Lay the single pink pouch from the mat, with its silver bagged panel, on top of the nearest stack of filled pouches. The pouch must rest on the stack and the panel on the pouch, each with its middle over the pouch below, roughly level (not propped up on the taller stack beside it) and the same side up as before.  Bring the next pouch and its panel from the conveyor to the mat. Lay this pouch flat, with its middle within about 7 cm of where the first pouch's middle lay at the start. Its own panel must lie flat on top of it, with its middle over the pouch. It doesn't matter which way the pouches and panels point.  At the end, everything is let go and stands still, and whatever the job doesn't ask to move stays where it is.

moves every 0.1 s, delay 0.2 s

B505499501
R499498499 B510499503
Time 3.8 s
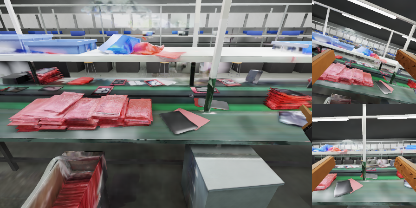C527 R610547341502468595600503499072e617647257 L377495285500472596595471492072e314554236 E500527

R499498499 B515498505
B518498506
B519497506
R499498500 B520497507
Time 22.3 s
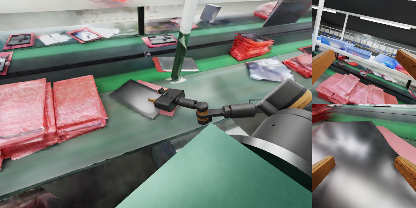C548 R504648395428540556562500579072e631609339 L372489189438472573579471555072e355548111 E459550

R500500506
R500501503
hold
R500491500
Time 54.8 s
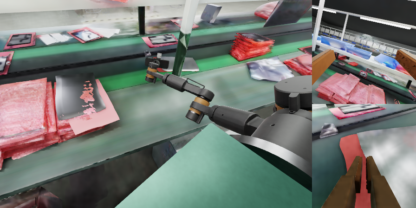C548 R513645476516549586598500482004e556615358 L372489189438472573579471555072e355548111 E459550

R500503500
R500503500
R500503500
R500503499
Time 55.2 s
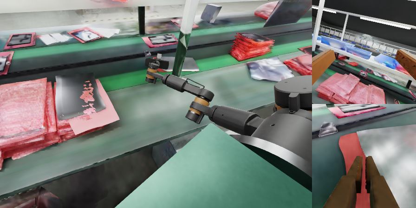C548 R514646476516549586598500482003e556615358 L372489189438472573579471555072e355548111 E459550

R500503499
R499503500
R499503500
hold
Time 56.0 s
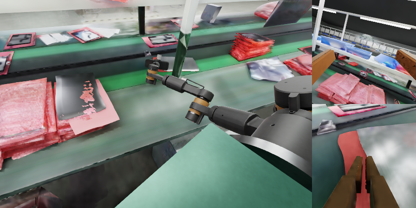C548 R513648476516548586598500482003e556615357 L372489189438472573579471555072e355548111 E459550

R500504499
R500503499
R500503500
R500503500
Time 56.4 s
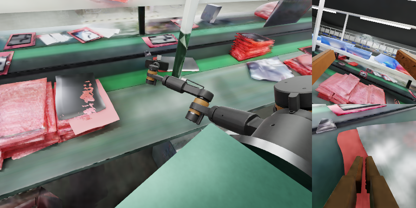C548 R514649476516548586598500482003e556615357 L372489189438472573579471555072e355548111 E459550

R500503500
R500503500
R500500500
hold
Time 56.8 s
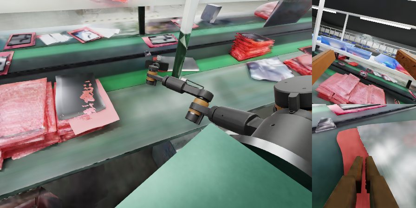C548 R513649476516548586598500482003e555615357 L372489189438472573579471555072e355548111 E459550

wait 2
R500504500
R500507500
R500505500
R500503499
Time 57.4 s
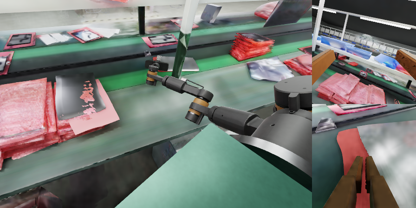C548 R513649476516547587598500482003e555615357 L372489189438472573579471555072e355548111 E459550

R495503497
R489503496
R487503496
R487503495500499500500
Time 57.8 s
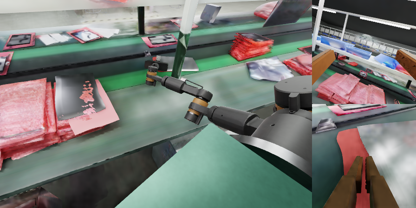C548 R512650476516547587598499482003e554615357 L372489189439471574579471555072e355548111 E459550

R485503494500497500500
R485503495499497501500
R486503495499497501500
R485503494500495500500
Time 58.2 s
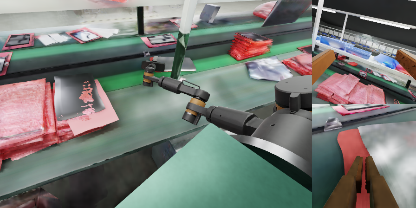C548 R506649475514547587599500485003e551614356 L372489189438471573579471555072e355548111 E459550

R486504494500495500500
R486503495499496500500
R485503495499495500500
R485503494500495500500
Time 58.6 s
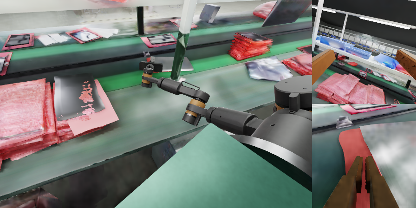C548 R501649473508547588600500490003e551615355 L372489189438471573579471555072e355548111 E459550

R486504494500495500500
R485504494499495499500
R486503494499495499500
R486503494500495500500
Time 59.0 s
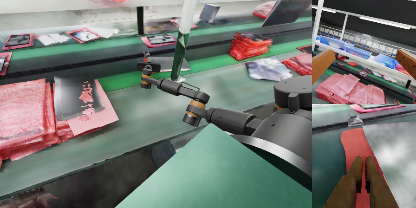C548 R495649471502547588600500498003e551616355 L372489189438471573579471555072e355548111 E459550

R485503494500495500500
R486503494499495500500
R486504493499494500500
R485504493499494500500
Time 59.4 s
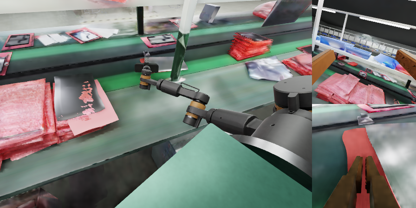C548 R489649469495547588600500505003e552617354 L372489189438471573579471555072e355548111 E459550

R486504494499495500500
R486503494500495500500
R485503493500495500500
R486504493500495500500
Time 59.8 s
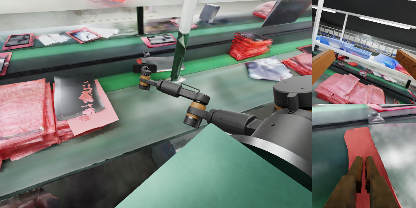C548 R484649467488547587599501513003e552617354 L372489189438471573579471555072e355548111 E459550

R486503493500494499500
R486503493499494499500
R487503493499495500500
R486503493500495500500
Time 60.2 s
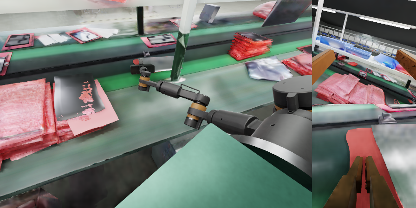C548 R479649465482547586598500521003e552618353 L372489189438471573579471555072e355548111 E459550

R485504492500494500500
R486504493499494500500
R487504493499494500500
R487503493500494500500
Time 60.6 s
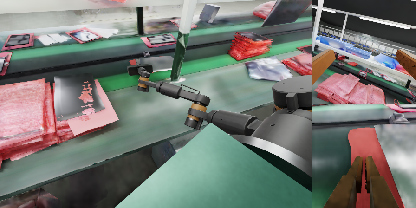C548 R473649462475547584596500529003e553618353 L372489189438471573579471555072e355548111 E459550

R487503493500495499500
R488504492499495499500e496503496
R488503492499495500500
R488503493500495500500
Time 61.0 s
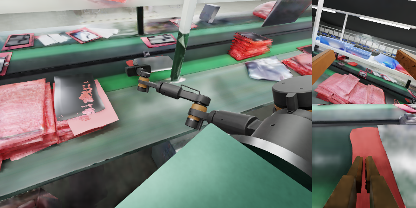C548 R468649460468548582593500536003e553618353 L372489189438471573579471555072e355548111 E459550

R490504495500496500500
R492504495499497500500
R492504494499497500500
R492503494500497500500
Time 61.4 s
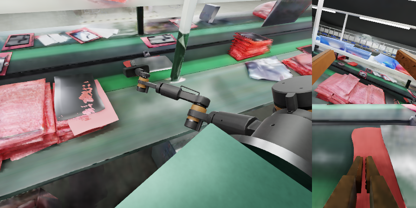C548 R465649458463547580591500542003e553619352 L372489189438471573579471555072e355548111 E459550

R493503495500497499500
R493504496499497499500
R494504496499497500500
R496503497
